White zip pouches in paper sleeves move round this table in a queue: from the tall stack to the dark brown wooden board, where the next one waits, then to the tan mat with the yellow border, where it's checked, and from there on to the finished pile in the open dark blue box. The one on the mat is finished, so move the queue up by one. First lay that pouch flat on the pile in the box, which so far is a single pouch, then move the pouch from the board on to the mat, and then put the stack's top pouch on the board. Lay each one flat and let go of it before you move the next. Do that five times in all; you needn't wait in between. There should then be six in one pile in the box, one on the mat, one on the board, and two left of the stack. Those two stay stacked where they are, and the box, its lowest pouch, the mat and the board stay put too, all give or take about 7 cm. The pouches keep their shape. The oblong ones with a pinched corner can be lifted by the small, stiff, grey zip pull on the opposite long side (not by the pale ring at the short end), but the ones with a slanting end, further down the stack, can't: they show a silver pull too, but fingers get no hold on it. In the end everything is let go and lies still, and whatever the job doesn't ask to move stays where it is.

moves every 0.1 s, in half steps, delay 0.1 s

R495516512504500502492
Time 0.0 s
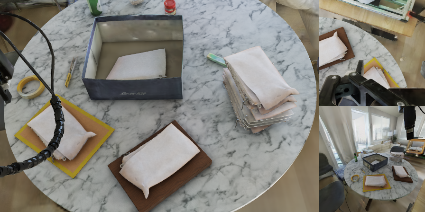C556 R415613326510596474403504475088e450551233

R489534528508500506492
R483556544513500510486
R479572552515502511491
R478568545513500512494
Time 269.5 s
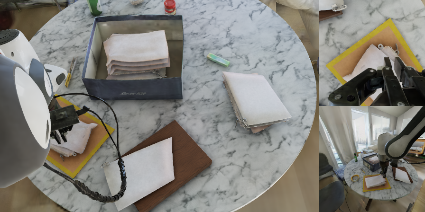C556 R416694355502599489406498467014e446551277

R502504475511476501500
R503506476510480499500
R502508477510480499500
R502510477508482501500
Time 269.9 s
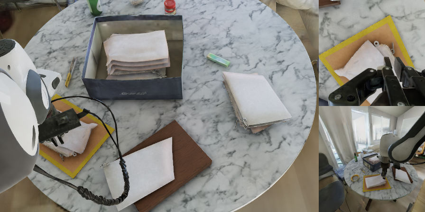C556 R414695354500600495410498456014e445551275

R500510476508482501500
R505508478507486499500
R507504478503490497500
R511502480502494496500
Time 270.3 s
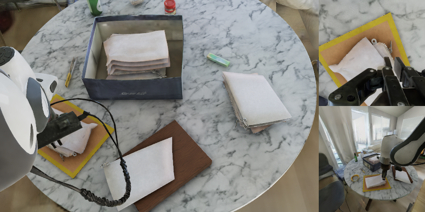C556 R412696353498600499413498451014e444551274

R511500482502494496500
R511500482502496496500
R513500481502496496500
R513498484
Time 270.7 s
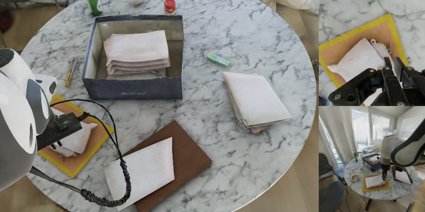C556 R412697353498600499414498450014e444551274

R512496490
R509494495
R507496499
R504498502
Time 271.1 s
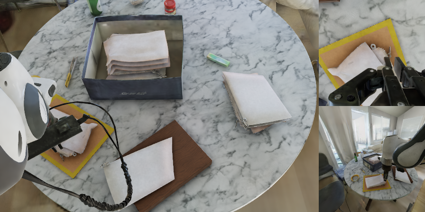C556 R413696351500600500414500448014e443550272

hold
hold
R497502503
R496502501
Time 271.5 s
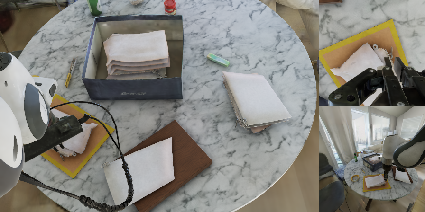C556 R414696351500600500414500449014e443550271

R496502501
R496502501
R496502501
R496502501
R496502501
R496502501
R497502503
R497500503
R497500503
hold
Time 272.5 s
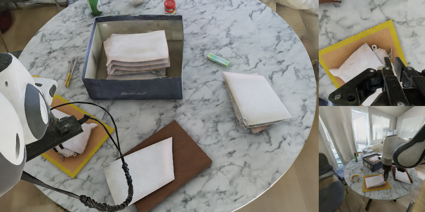C556 R414696351500600500414500449014e443550272

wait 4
R499508493
R497516484
R495538478
R495554473
R499552474
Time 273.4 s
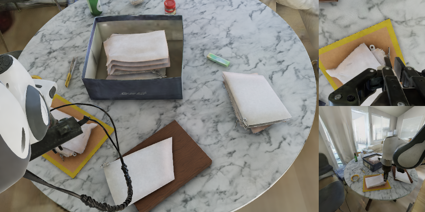C556 R412698350499600500414499448014e444551274

R500552479
R502548487
R505542493
R505540493
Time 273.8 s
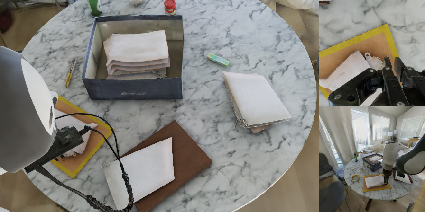C556 R412705348500600500415499448014e447552281

R502534493
R499524496
R496520495
R496518498
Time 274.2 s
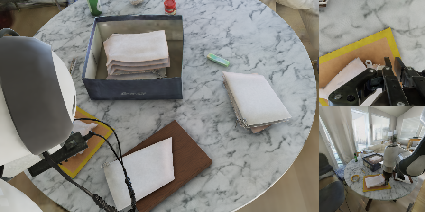C556 R413710347499600499414499448014e449554286

R497516500
R497516500
R497518500
R497514500
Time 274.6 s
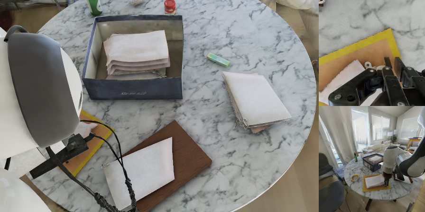C556 R413712347499600499414499448014e450555289

R497510500
R497506500
R499504498
hold
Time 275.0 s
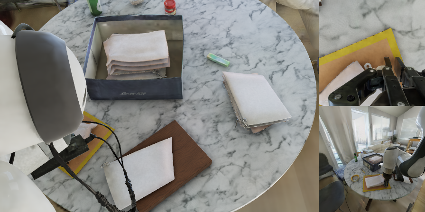C556 R412713347499600499414499449014e451556291

hold
hold
hold
hold
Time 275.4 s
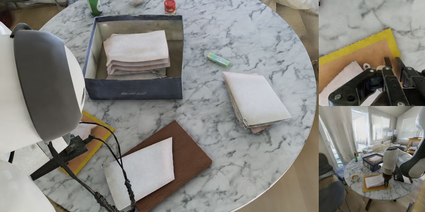C556 R412713347500600500414500449014e450556291

R502500499500500500486
R502500499500500500486
R502500499500500500490
hold
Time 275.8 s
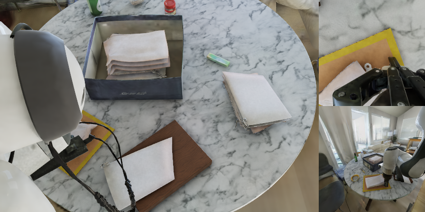C556 R412713347500600500414500449001e450556291

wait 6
R502488499
R500478497
R502452499
R504428499
R513408497
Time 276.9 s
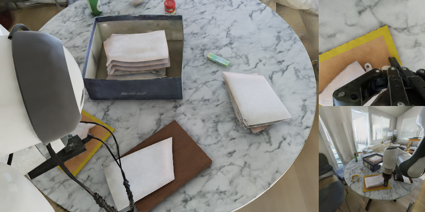C556 R410711347497600500413498450001e449555288

R518398493500496494499
R521420490501496492499
R521448487501494492499
R518472484499496493499
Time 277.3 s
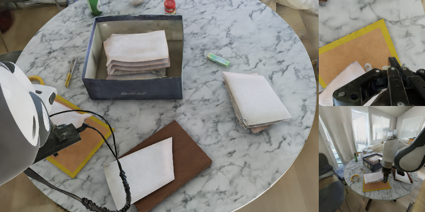C556 R410700349497600500413498450001e444551275

R513488484
R507494486
R504494489
R502494493
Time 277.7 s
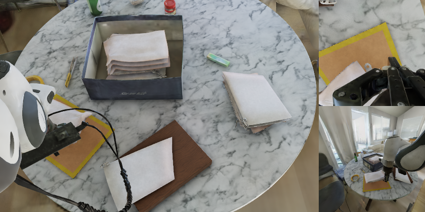C556 R412698347499600500414499449001e442550271

R503494497
R502494499
hold
hold
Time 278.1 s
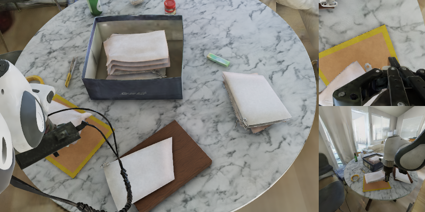C556 R412697347500600499414499449001e441550269

hold
hold
hold
R500488500
R500472500
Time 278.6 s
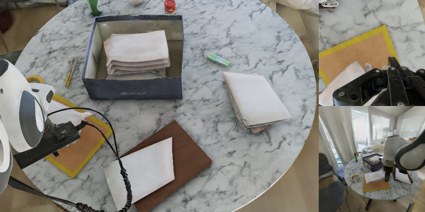C556 R412697347500600499414499449001e441550268

R505442506500498500499
R509414513503496500499
R530396541504492499499
R549386563504488499499
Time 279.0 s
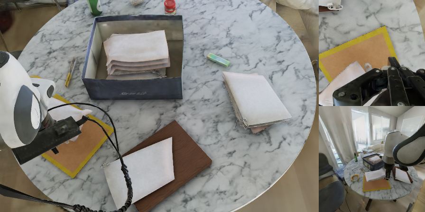C556 R414691347499600498415498448001e439550262

R563410573503486500499
R565438576501486502499
R567464574498488501499
R551484556497490500499
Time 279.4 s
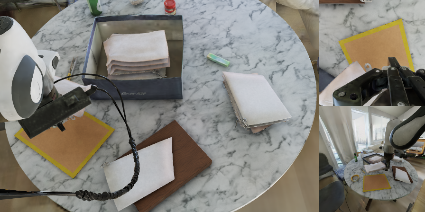C556 R423677356500600501418501443001e438550255

R551494562496490501499
R555502566496488501499
R564502577496488501499
R550506565496492501499
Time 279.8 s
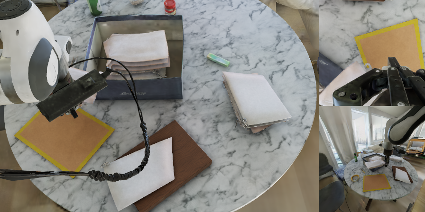C556 R431674364500600502421501439001e441549260

R553508568496492501499
R557510572496490501499
R566508580497488500499
R555510566496490501499
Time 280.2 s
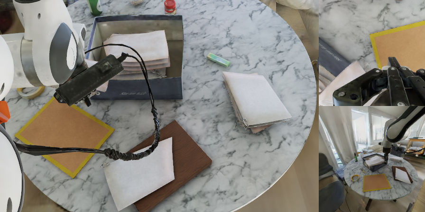C556 R439674372500600501424501436001e445549267

R559512568496490501499
R561514571496490501499
R571512579496488498499
R557514567496492498499
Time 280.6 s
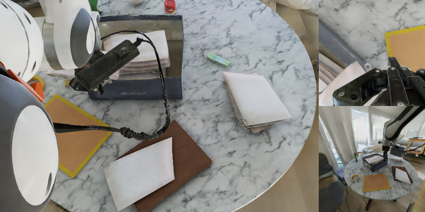C556 R447673380500600501427501432001e450550274

R559516568496492501499
R563518573496490501499
R573518579497488500499
R562520566496492498499
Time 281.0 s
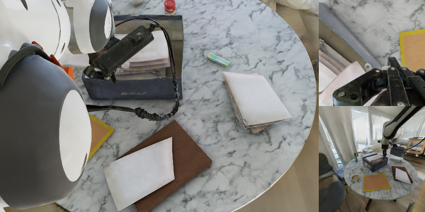C556 R454672388500600501430501428001e455552281

R564524569494492500499
R567528572494490500499
R575528581496488498499
R563530567497492500499
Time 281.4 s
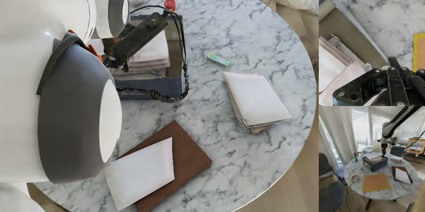C556 R462671397500600501434501425001e460555287

R566540567497492500499
R565546566496492498499
R563546561496492498499
R557554557496492498499
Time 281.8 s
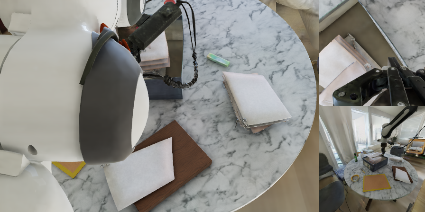C556 R470672405499600501437501422001e465559294

R549560548496494498499
R542562540496496498499
R535556531495496497499
R528554523
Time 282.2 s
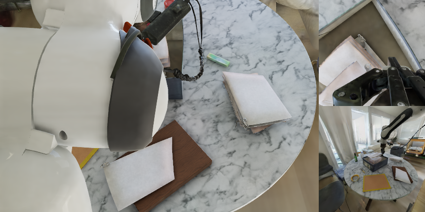C556 R475676410499600501439500421001e469563299

R526552518
R522552513
R520548511
R519548510
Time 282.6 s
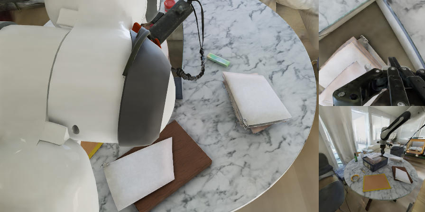C556 R476679412498600500440499420001e471565301

R519550510
R519546510
R518546511
R519546513
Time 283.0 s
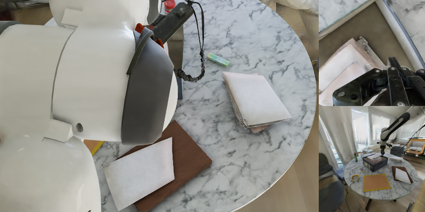C556 R476681411498600499440499420001e471566302

R517542514
R517540514
R517538514
R517538514
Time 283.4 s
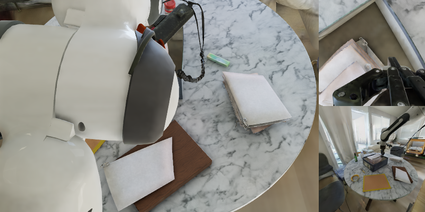C556 R477681411498600499440498420001e472566303

R516538513
R513534512
R506524510
R501512507
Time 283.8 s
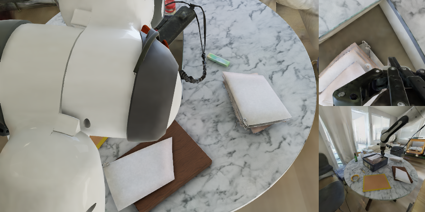C556 R479685412500600499441499419001e472568305

R498500504
R498494501
R499494498
R502496496
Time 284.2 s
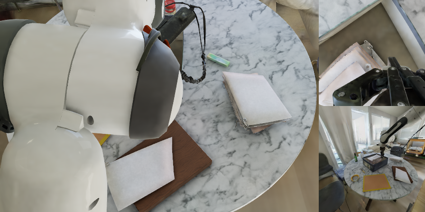C556 R478686413500600499440500420001e473569306

R502498496
R500498494
R500498494
R500498494
R500498494
R500498494
R500498494
R500498494
R500498494
R500498494
R500498494
R500498494
R500500494
R500500494
hold
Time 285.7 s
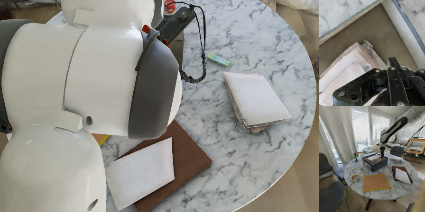C556 R479686413500600499440500420001e472569306

hold
hold
hold
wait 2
R498500501501500502514
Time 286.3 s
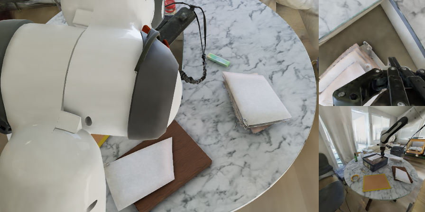C556 R479686413501600499440500420001e472568305

R498500501501500502513
R498500501501500502510
hold
R497500503
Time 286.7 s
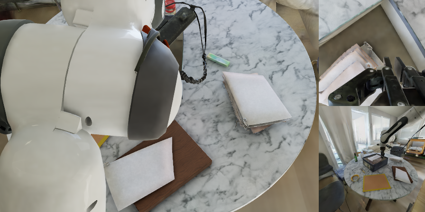C556 R479686413501600499440500420014e473568305

R497502503
R497500503
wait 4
R500494500
R502486499
R503466497
R502450496
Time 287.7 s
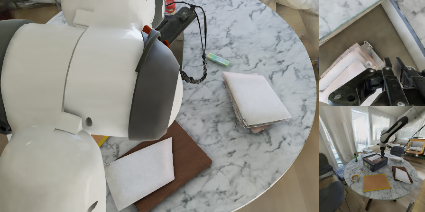C556 R479685413500600500440500420014e472568305

R492444470499504496508
R482444442499510490508
R481458438498510491505
R473474420500514487507
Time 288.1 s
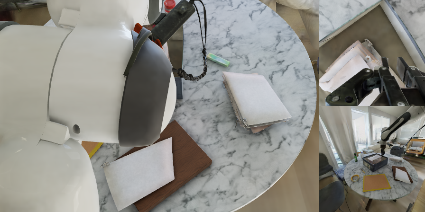C556 R478678411502600502439502421022e470564300

R471488411503518485507
R469498403506522482507
R479498426504516483500
R480498425506516482508
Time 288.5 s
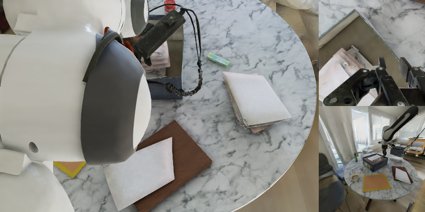C556 R473677400507600502433506426029e464558292

R480500422509518479508
R477504415510520478505
R482500433508514482500
R478498432508514482508
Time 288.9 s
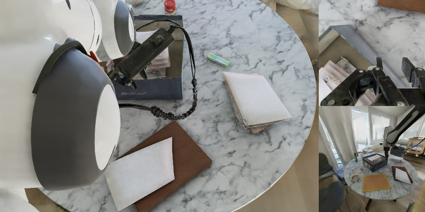C556 R470679388514599503428512432037e459554284

R478496429510516481508
R475498422512518477505
R479496442510512481500
R478494437511514482500
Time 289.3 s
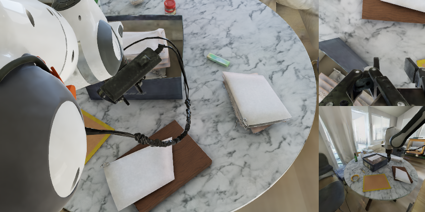C556 R466681377521598504424519438045e453551277

R476494436514514483500
R473496426514518480500
R479492445513512484500
R477490443514512483500
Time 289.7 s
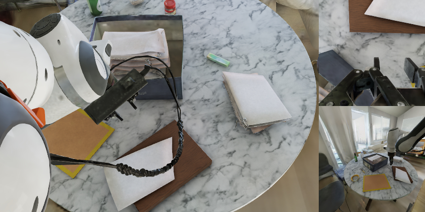C556 R462684366528596506421526445044e448550269

R478490440516514481500
R471494430517516480500
R478490450514510483500
R477488449517510483500
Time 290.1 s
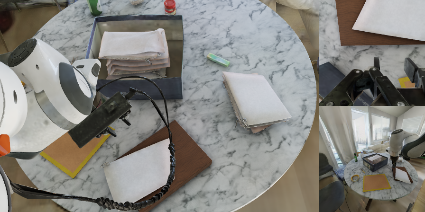C556 R458686356535594507419533452044e443549261

R476488444518512482500
R469492434520514480500
R475488456517508483500
R475488453520508483500
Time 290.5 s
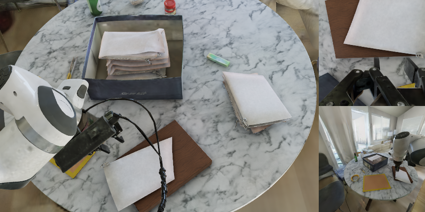C556 R455688345541591508418541459044e438550252

R475490450520510483500
R470496444520512483500e484514426
R473492457517510486500e492512438
R476494466515508487500
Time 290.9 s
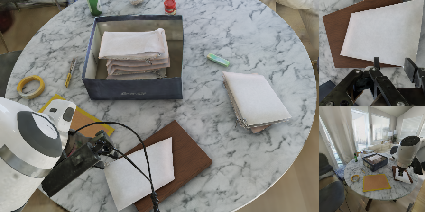C556 R452690335547587511419548467044e434551244

R479496476514508488500
R480500480512506490500
R478500484511506491500
R479496491509504492500
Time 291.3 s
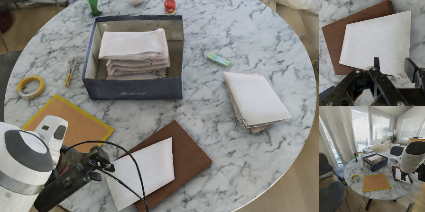C556 R450693328552585513420553472044e433552240

R479494497509502492500
R479492500508502493500
R479492500508500493500e507498499
R477494498508500493500
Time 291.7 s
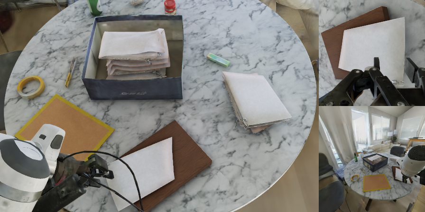C556 R450694325554583514420555476044e432553239

R477494501508500493500
R478492505505500493500
R481490511503498495500
R481488514503498495500
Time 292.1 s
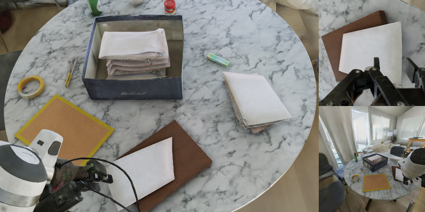C556 R449695323555582514421557478044e432553239

R480488517505496496500
R480488517505496496500
R479488515
R484490512
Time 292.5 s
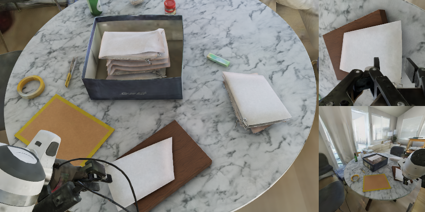C556 R448695324556581516422558478044e432553239

R489494509
R495498504
hold
hold
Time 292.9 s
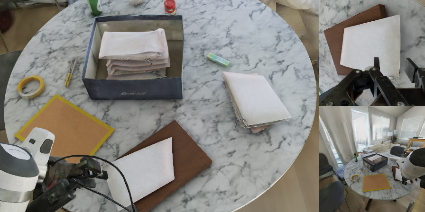C556 R446694325556581517422559478044e433552239

hold
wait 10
R503502500500500494500
R503504500502502490500
R501508502506502479500
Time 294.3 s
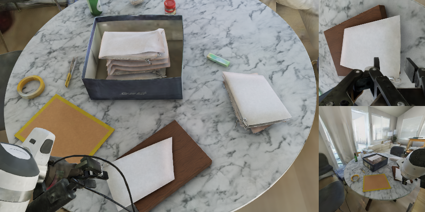C556 R447694325557580517423560478044e432552240

R495510504506502471500
R490518506508502467500
R482526507508504464500
R475544508506506471500e662518835
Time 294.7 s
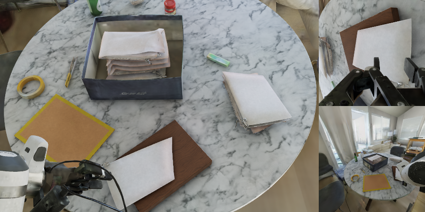C556 R451694325571567521436574481044e430552249

R462562509506506482500e686554870
R453576506502508496500e676576837
R456594498497510503500e634596791
R466602479490508506500
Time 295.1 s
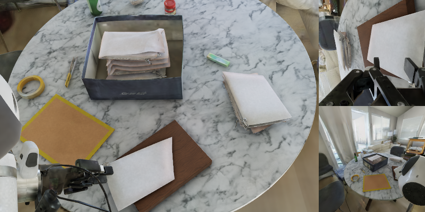C556 R451695329581553526448585488044e443553279

R476586476490508506500
R490556488493504504500
R497532497
R496516501
